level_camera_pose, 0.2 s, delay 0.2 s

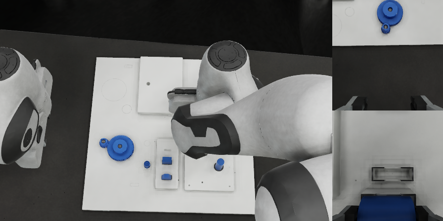R 106 980 396, 0 100 1, 100 0 -3, 57. L -260 904 333, 0 100 0, -3 0 -100, 48. Camera 1021, 0 92 38, 100 0 0
R527745349500600501600500497057 L435726333500600500497500400048

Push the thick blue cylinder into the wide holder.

R527746349499600501600501497074 L435726333500600499497499400050
